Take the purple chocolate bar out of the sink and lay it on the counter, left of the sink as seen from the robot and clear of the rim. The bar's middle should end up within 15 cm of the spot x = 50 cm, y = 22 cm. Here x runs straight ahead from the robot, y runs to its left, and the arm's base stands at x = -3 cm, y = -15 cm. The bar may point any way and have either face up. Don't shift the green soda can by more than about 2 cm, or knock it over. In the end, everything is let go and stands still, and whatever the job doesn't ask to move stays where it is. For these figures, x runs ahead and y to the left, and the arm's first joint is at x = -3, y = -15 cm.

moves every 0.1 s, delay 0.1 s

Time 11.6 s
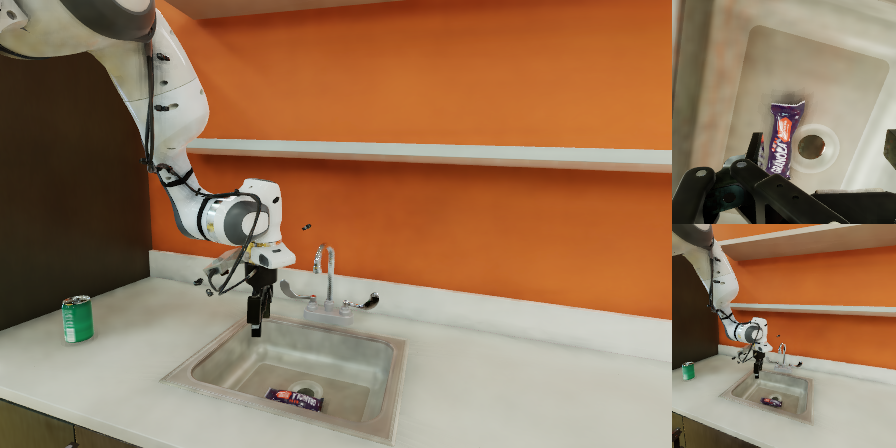C510 R458600427499600503501497600088e420459344

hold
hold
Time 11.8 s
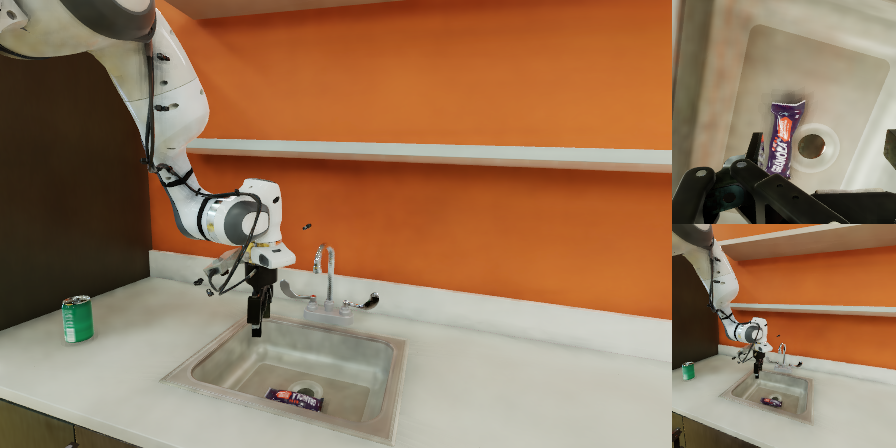C510 R458600427499600503501497600088e420459344

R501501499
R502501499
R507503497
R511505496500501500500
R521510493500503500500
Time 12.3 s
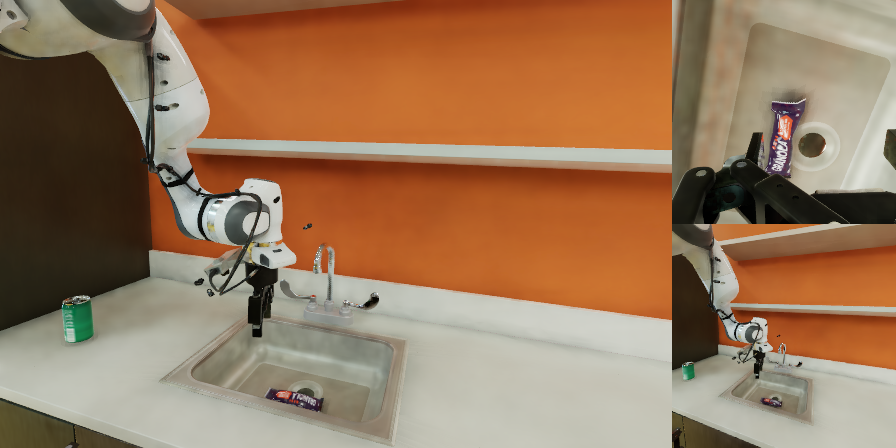C510 R459599427500600503501497600088e420459344

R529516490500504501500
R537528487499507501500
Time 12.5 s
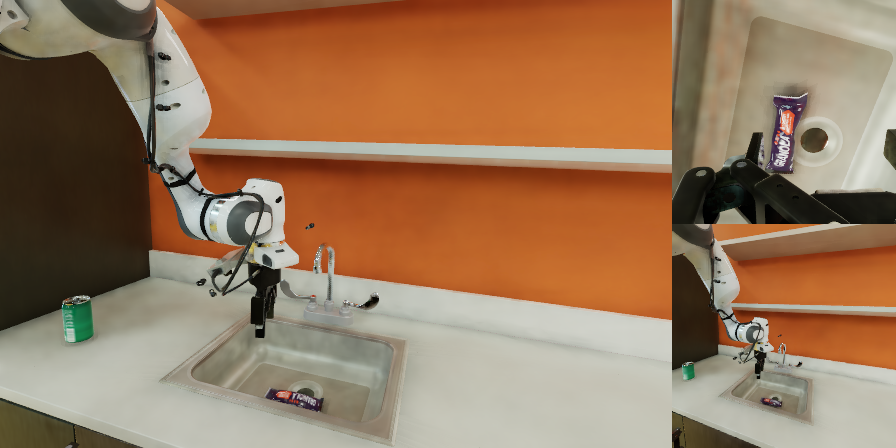C510 R461600425500600502503498600088e421459344

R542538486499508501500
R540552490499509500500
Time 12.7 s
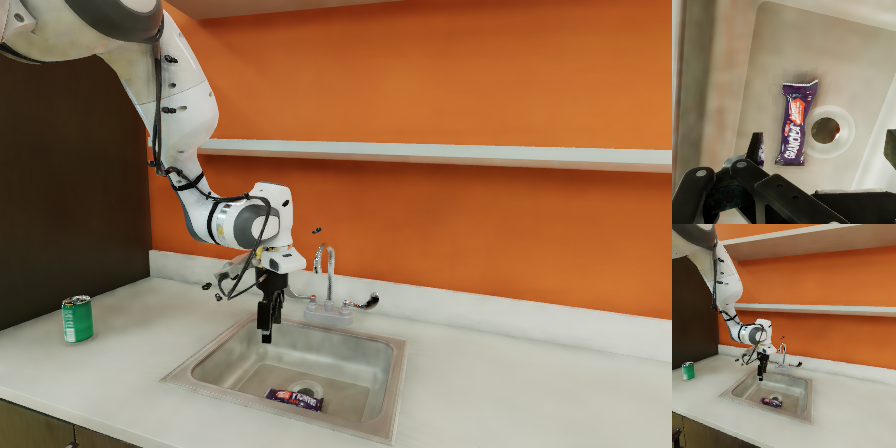C510 R467602422500600501507499600088e423460345

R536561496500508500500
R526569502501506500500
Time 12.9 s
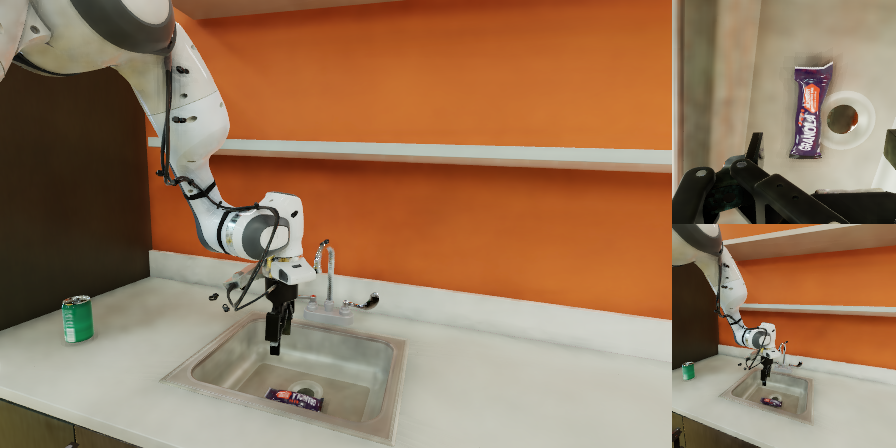C510 R472608419500600499513501599088e425463347

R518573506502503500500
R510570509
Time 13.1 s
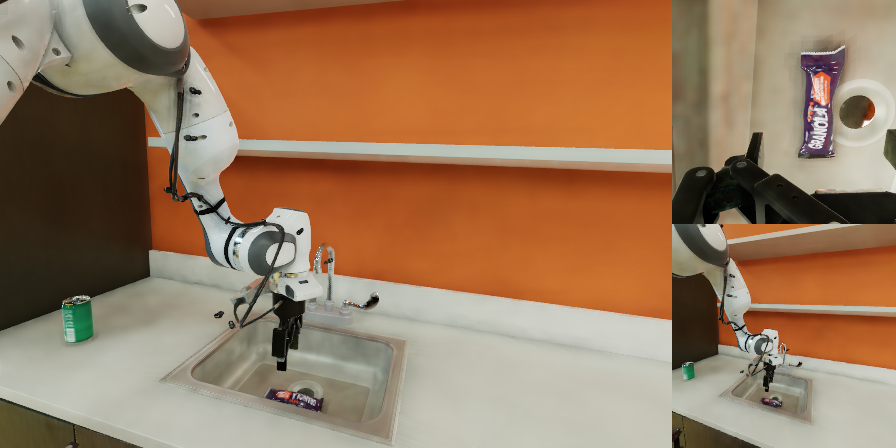C510 R476616417500600497516502599088e427469352

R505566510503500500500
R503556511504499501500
